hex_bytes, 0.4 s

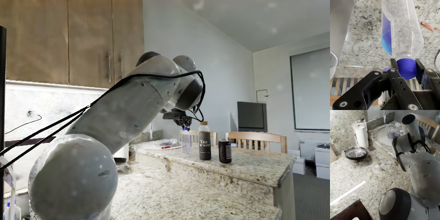R 138 103 1068, 35 84 42, -76 -2 65, 30. Camera 567, 0 -3 100, 100 4 0

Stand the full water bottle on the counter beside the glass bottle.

83C8018527FC7F9803FFE
